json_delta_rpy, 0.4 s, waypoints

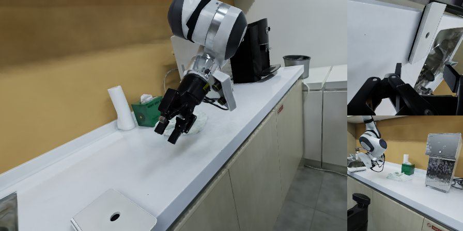R 509 231 106, 11 81 -57, -26 58 77, 60. Camera 191 450 281, 73 -60 -32, -68 -69 -26

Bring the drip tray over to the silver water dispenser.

{"arm": {"position": {"x": -91.7, "y": 86.1, "z": -21.0}, "rotation": {"roll": 18.5, "pitch": 5.7, "yaw": -15.7}}}
